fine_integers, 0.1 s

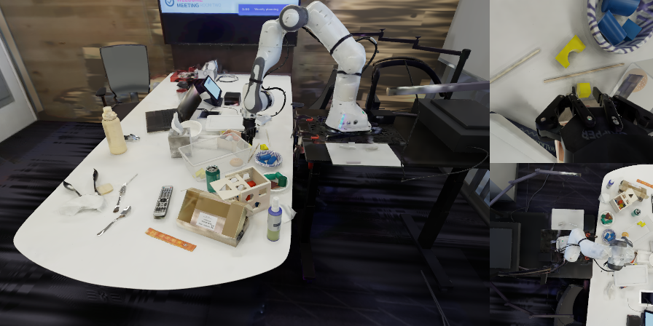R 472 -32 32, 1 16 -99, 44 89 15, 47. Camera 416 1377 838, 5 -83 -55, -100 -5 0
47248,-3176,3164,-6965,-30231,-2527,4678

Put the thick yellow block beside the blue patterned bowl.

47031,-3143,4196,-6946,-30225,-2514,4646
